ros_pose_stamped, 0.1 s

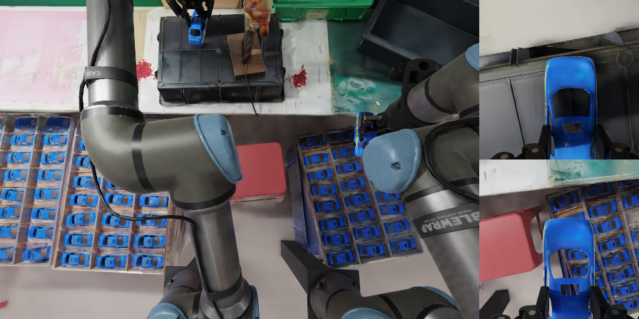R 466 -268 204, 0 0 -100, -11 -99 0, 41. L 850 215 138, -1 0 -100, -11 -99 0, 42. Camera 292 58 758, 18 2 -98, 1 -100 -2
right_pose: {position: {x: 0.4656, y: -0.2682, z: 0.2040}, orientation: {x: 0.999, y: -0.054, z: -0.001, w: 0.001}}
right_gripper: {position: 0.0407}
left_pose: {position: {x: 0.8502, y: 0.2148, z: 0.1377}, orientation: {x: -0.998, y: 0.055, z: 0.003, w: 0.001}}
left_gripper: {position: 0.0424}

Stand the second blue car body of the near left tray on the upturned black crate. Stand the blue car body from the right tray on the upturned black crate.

right_pose: {position: {x: 0.4670, y: -0.2604, z: 0.2039}, orientation: {x: 0.999, y: -0.054, z: -0.001, w: 0.000}}
right_gripper: {position: 0.0009}
left_pose: {position: {x: 0.8498, y: 0.2148, z: 0.1453}, orientation: {x: -0.998, y: 0.055, z: 0.004, w: 0.001}}
left_gripper: {position: 0.0561}
